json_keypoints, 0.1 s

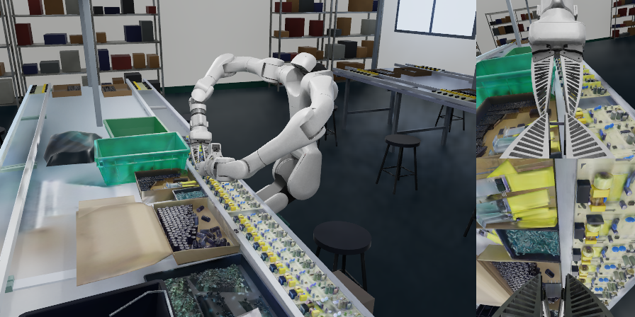R 460 -28 146, 14 67 -73, -99 7 -13, 30. L 461 5 156, -1 -95 -32, -99 6 -14, 20. Camera 912 1686 826, -32 -88 -34, -94 34 0
{"right": {"points": [442.6, -107.8, 233.7, 484.7, -29.2, 149.6, 434.8, -25.9, 142.8]}, "left": {"points": [463.0, 118.3, 194.1, 441.7, 5.8, 153.0, 481.0, 3.4, 158.5]}}

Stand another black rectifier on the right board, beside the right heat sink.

{"right": {"points": [441.0, -122.2, 248.5, 484.4, -43.8, 164.5, 432.5, -40.3, 157.4]}, "left": {"points": [463.0, 118.3, 194.1, 445.7, 5.6, 153.6, 477.0, 3.6, 157.9]}}
